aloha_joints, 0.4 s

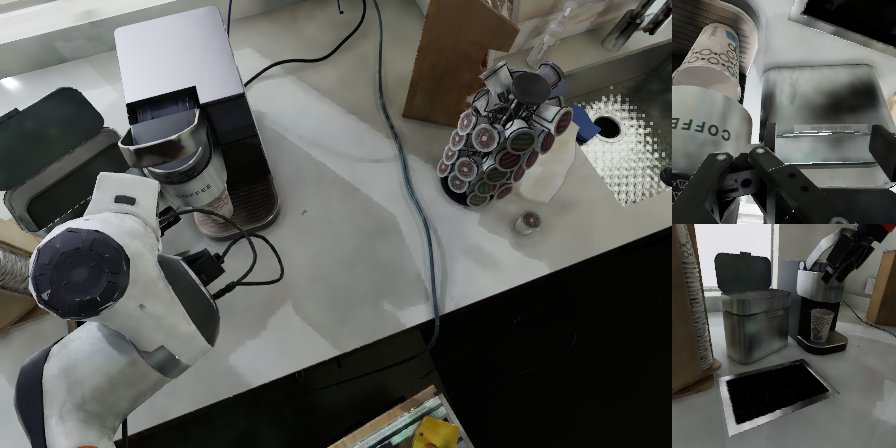R joints 7 -18 6 -138 4 152 -2, 555 132 282, 51 12 -85, -20 98 2, 70. Camera 226 -51 860, 32 -17 -93, -47 -88 0
[0.121, -0.318, 0.112, -2.412, 0.066, 2.661, -0.028, 0.79]

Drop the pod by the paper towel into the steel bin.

[0.062, -0.431, 0.057, -2.528, 0.058, 2.618, -0.050, 0.80]
